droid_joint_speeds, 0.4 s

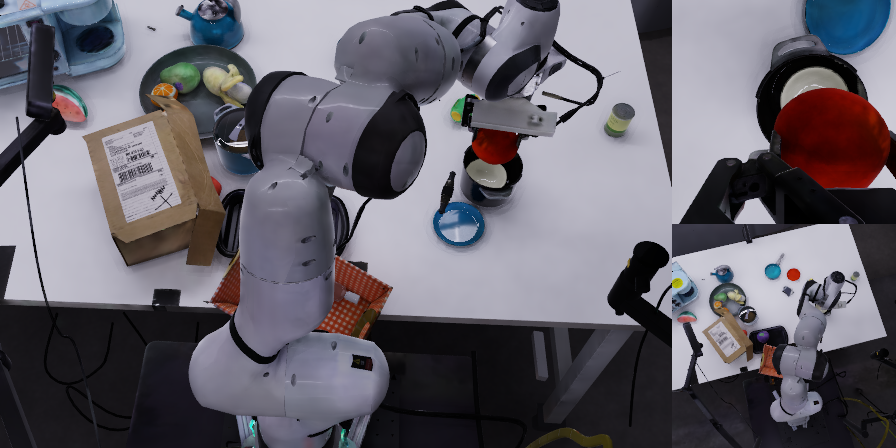R joints 0 24 -34 -109 16 128 -33, 532 -326 150, 0 0 -100, 14 99 0, 74. Camera -352 -80 1293, 52 3 -86, 5 -100 0

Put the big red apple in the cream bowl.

[-0.02, 0.03, 0.02, -0.02, 0.02, 0.04, -0.02, 0.61]
